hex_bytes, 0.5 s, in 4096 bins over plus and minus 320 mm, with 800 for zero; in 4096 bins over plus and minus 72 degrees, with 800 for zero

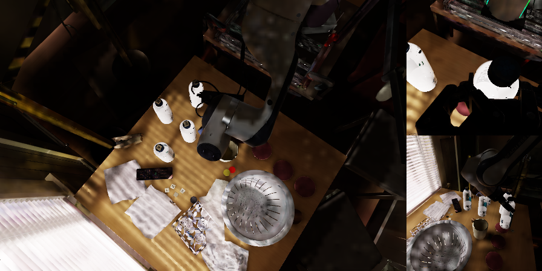R 106 803 326, 28 67 69, 96 -18 -21, 61. Camera 1009, -1 97 23, 100 1 0

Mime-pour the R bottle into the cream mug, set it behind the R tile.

7727EE88880280A816C18
